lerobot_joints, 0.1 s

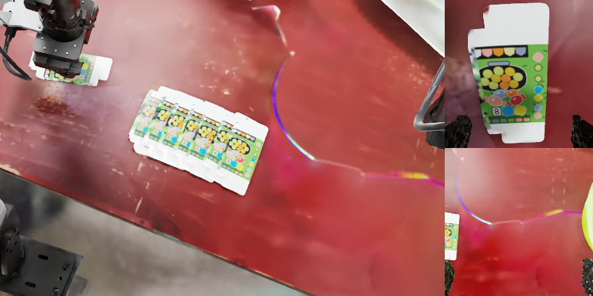R joints -13 77 100 -85 -6 -13, 274 -266 311, 47 0 -88, 2 -100 1, 94. L joints 4 105 70 -51 -3 -95, 335 258 43, 6 5 -100, 99 15 7, 74. Camera -1 -2 705, 37 -3 -93, 30 -94 15
{"right_j1.pos": -13.1, "right_j2.pos": 77.1, "right_j3.pos": 99.5, "right_j4.pos": -85.0, "right_j5.pos": -5.7, "right_j6.pos": -12.9, "right_grip.pos": 100, "left_j1.pos": 4.2, "left_j2.pos": 104.6, "left_j3.pos": 69.8, "left_j4.pos": -51.5, "left_j5.pos": -2.7, "left_j6.pos": -94.7, "left_grip.pos": 79}

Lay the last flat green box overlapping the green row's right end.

{"right_j1.pos": -13.1, "right_j2.pos": 77.1, "right_j3.pos": 99.5, "right_j4.pos": -85.0, "right_j5.pos": -5.7, "right_j6.pos": -12.9, "right_grip.pos": 100, "left_j1.pos": 4.7, "left_j2.pos": 107.4, "left_j3.pos": 69.0, "left_j4.pos": -50.8, "left_j5.pos": -0.9, "left_j6.pos": -95.7, "left_grip.pos": 80}
